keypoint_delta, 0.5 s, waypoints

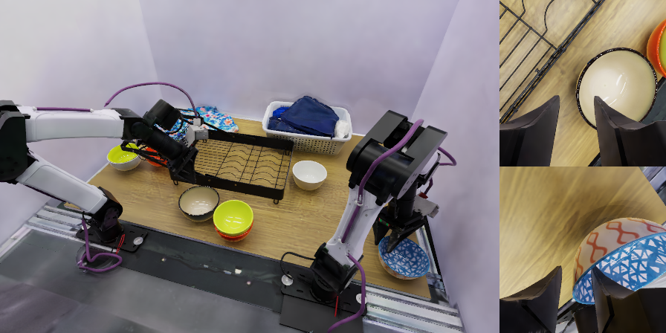R 370 615 404, 11 96 -27, 42 -29 -86, 33. L -179 548 603, 65 75 12, 43 -22 -88, 39. Camera 652, 0 65 76, 100 0 0

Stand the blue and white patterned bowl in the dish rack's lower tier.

R500499499513491472485510529 L500500500498501504502499496
